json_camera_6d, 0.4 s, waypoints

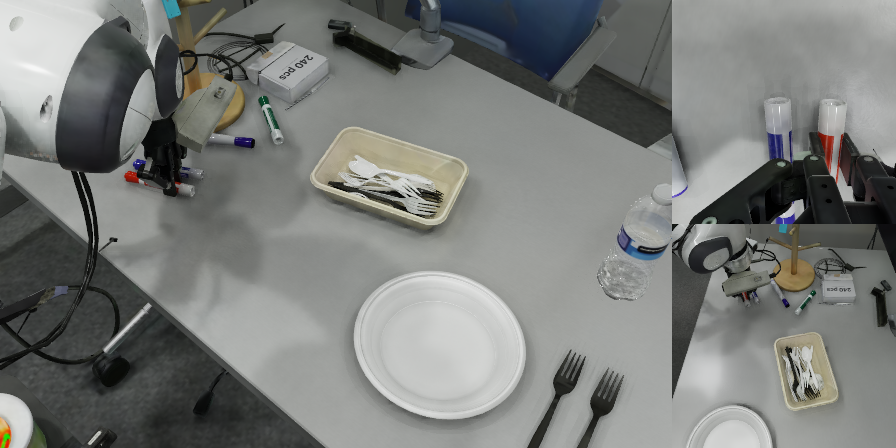R -262 -63 1159, 0 66 75, -28 72 -64, 18. Camera 841, 0 -66 -75
{"arm": {"position": [-0.262, -0.063, 1.159], "rotation": [0.961, 0.208, -0.181, -0.276, 0.718, -0.638], "gripper": 0.018}}

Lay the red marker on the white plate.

{"arm": {"position": [-0.263, -0.071, 1.145], "rotation": [0.961, 0.208, -0.181, -0.276, 0.718, -0.639], "gripper": 0.000}}
